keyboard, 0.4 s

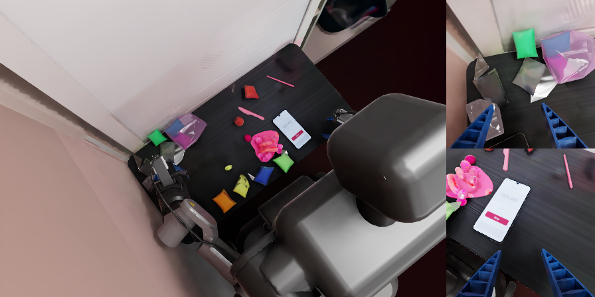R 359 1173 268, -57 79 24, 37 -2 93, 53. L -187 1148 112, -30 77 56, 89 1 46, 61. Camera 1243, 0 99 16, 100 0 0

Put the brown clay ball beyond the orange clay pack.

R> d89 f1 w35 i1 e9 j4
